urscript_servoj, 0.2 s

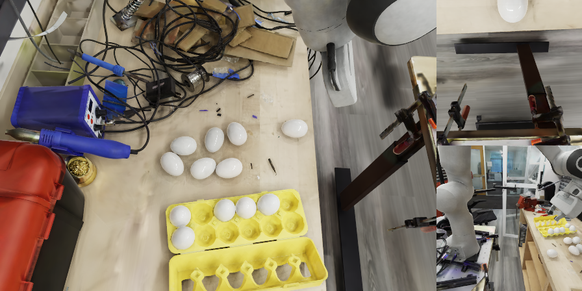R joints -1 9 -1 -117 -1 94 45, 457 -26 259, -52 0 -85, -4 -100 2, 67. Camera 666 364 711, 2 -45 -89, -100 -6 1
servoj([-0.0259, 0.1612, -0.0216, -2.0357, -0.0220, 1.6452, 0.7940])
rq_move(36)

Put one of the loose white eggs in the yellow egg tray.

servoj([-0.0428, 0.6232, -0.0214, -1.6016, -0.0223, 1.3610, 0.7431])
rq_move(37)
